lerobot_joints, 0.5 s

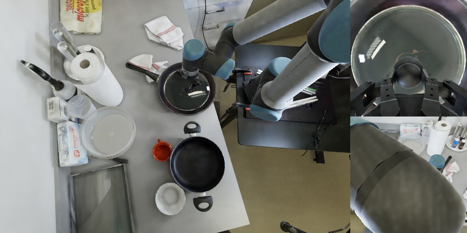R joints -219 -85 142 -147 -90 -81, 356 -117 86, 0 0 -100, 67 -74 0, 43. Camera 523 262 919, -7 -27 -96, -97 24 1
{"j1.pos": -219.2, "j2.pos": -84.8, "j3.pos": 142.2, "j4.pos": -147.3, "j5.pos": -89.9, "j6.pos": -81.2, "grip.pos": 50}

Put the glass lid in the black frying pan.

{"j1.pos": -219.3, "j2.pos": -83.0, "j3.pos": 142.7, "j4.pos": -149.5, "j5.pos": -90.0, "j6.pos": -81.2, "grip.pos": 4}
